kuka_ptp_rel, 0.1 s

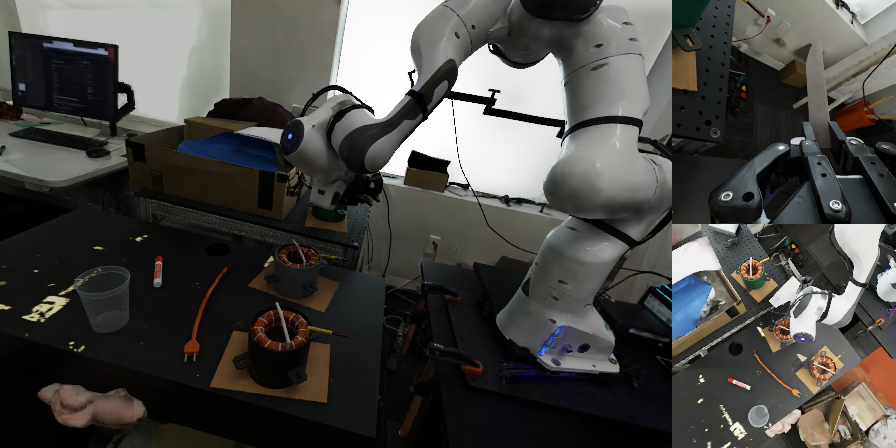R joints -62 34 57 -124 -67 82 -72, 375 -258 258, -53 -68 -51, -74 7 67, 19. Camera 406 577 572, 6 -90 -44, -98 -14 16

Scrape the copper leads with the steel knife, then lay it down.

PTP_REL {A1 -0.18, A2 0.47, A3 -0.81, A4 0.83, A5 -0.84, A6 0.10, A7 -1.00}
GRIP(0.0)
